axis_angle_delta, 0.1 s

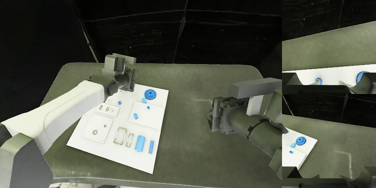R 332 -248 161, 78 11 -62, 15 -99 0, 48. L 537 61 56, 70 -25 -67, -34 -94 0, 46. Camera 189 -28 543, 51 5 -86, 1 -100 -5

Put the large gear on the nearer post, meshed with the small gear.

right position: 0.0 0.0 0.0; rotation: 0.26 0.87 -0.42 0.1; gripper: 5.0
left position: -1.7 -4.1 3.1; rotation: -0.19 -0.42 -0.89 4.6; gripper: 4.6
